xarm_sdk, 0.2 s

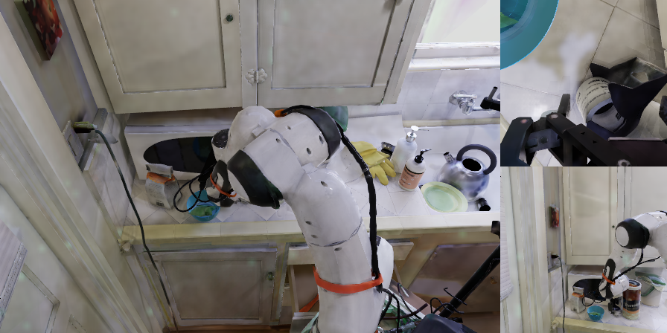R 533 -191 42, 7 -27 -96, 38 -88 27, 88. Camera -80 400 1077, 48 -49 -73, -71 -70 0
arm.set_servo_cartesian([532.9, -191.0, 41.7, 164.1, 2.4, 22.9])
arm.set_gripper_position(845)

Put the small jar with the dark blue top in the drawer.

arm.set_servo_cartesian([533.0, -190.9, 41.8, 164.5, 2.7, 22.9])
arm.set_gripper_position(459)
